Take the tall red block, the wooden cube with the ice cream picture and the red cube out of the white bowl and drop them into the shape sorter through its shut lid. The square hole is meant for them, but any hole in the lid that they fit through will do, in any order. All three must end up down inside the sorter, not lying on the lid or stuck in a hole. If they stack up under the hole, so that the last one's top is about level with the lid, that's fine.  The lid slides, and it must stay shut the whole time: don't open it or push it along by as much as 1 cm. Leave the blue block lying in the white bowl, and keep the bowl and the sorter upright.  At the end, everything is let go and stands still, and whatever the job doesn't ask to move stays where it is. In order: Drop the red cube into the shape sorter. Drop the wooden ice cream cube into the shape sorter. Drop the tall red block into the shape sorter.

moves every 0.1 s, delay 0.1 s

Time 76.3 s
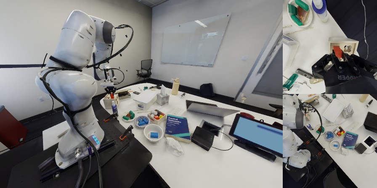C527 R411618472501600499400501501029e438475389

R500505501
R500506501
R499506502
R499506502
R499506502
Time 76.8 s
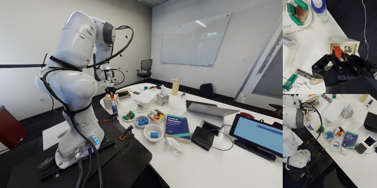C527 R411620471501600500400501501029e438476390

R500506502
R500504503
R500503503
R500502503
R500502503
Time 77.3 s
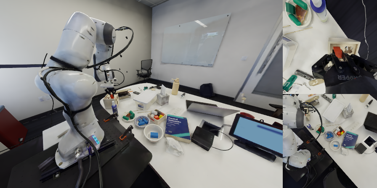C527 R411621471501600499400501501029e438477390

R500501503
R500501503
R501500503
R501500502
hold
hold
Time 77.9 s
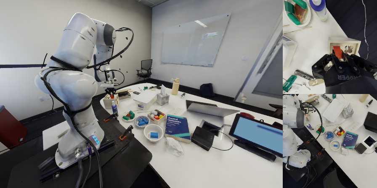C527 R410622472501600500400501502029e438477391

hold
R501499499500500500514
R501499499500500500508
R501499499500500500508
hold
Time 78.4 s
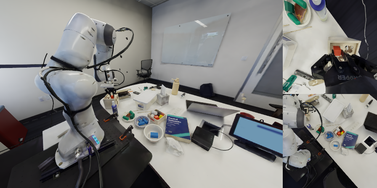C527 R410622472501600500400501502036e438477391

hold
hold
hold
hold
hold
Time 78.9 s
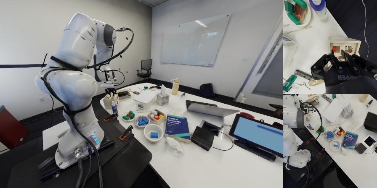C527 R410622472501600500400501502037e438477391

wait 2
R501490497
R501480496
R501462496
R499446495
R498437483499500501540
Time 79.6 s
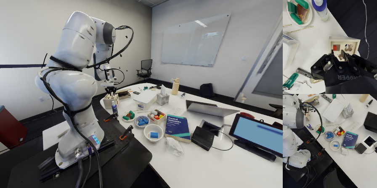C527 R411617473502600500400502502037e438475388

R498433472499499501540
R500445459499499501540
R501458450499499501539
R502473451499499501531
R502483456499499502522
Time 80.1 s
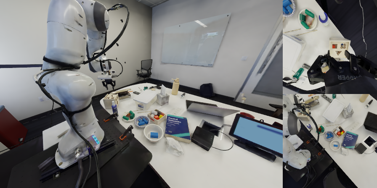C527 R412598466502600500400502502069e436462375

R500490470499499502514
R499494482500499502506
R497497491
R495498495501499503500
R495499497501499503500
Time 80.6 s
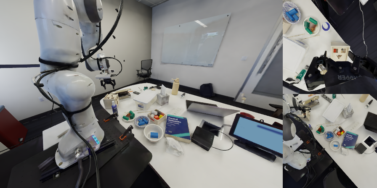C527 R413595458504600498400504502087e433457367

R495498498501500503500
R496498499501500503500
R497498500
hold
hold
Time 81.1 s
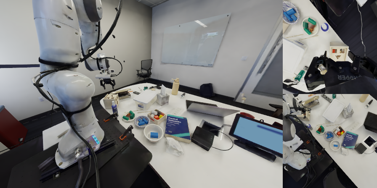C527 R412594457501600499400501502087e433457366

hold
hold
hold
hold
hold
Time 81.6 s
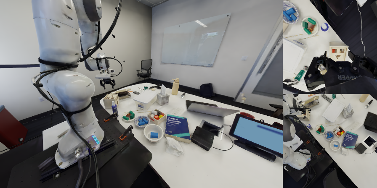C527 R412594457501600499400501502087e433457366

hold
hold
hold
hold
hold
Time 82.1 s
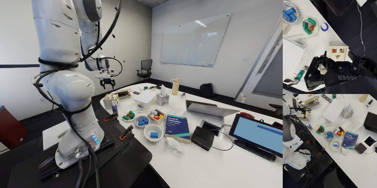C527 R412594457501600499400501502087e433457366

hold
hold
hold
hold
hold
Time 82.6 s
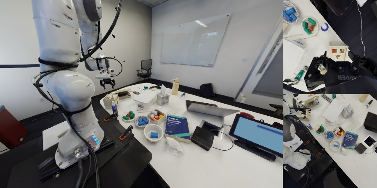C527 R412594457501600499400501502087e433457366

done
